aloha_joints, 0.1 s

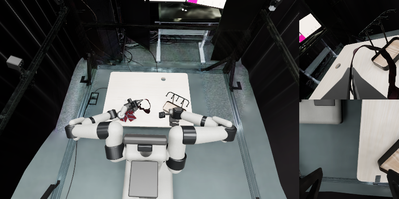R joints -53 72 -75 -140 -7 57 -58, 298 -181 165, -3 0 -100, 100 0 -3, 89. L joints -36 69 -67 -117 14 -25 6, 418 59 255, 57 -82 -10, -73 -45 -51, 3. Camera -199 -27 1287, 52 2 -85, 3 -100 0
[-0.627, 1.202, -1.174, -2.042, 0.246, -0.440, 0.107, 0.03, -0.934, 1.261, -1.313, -2.450, -0.124, 1.001, -1.013, 0.99]

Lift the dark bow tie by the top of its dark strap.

[-0.627, 1.202, -1.176, -2.042, 0.246, -0.441, 0.107, 0.00, -0.934, 1.261, -1.313, -2.450, -0.124, 1.001, -1.013, 0.99]
